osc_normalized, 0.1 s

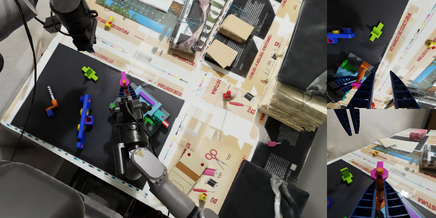R 412 72 103, 76 60 -25, 61 -79 -1, 14. L 475 214 186, -4 -8 -100, 91 40 -7, 30. Camera 229 -168 971, 19 10 -98, 44 -90 0

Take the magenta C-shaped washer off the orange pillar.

[-0.001, 0.001, -0.008, 0.000, 0.000, 0.000, 1.00, -0.009, -0.038, -0.006, -0.004, -0.003, -0.118, 0.45]
